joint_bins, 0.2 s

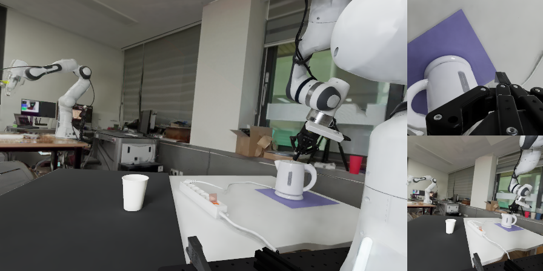R joints -9 24 -23 -118 53 144 -50, 564 -298 219, 37 14 -92, 34 90 28, 0. Camera -168 338 311, 96 -27 -4, -27 -96 10

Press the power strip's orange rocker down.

136 122 133 114 127 144 125 0
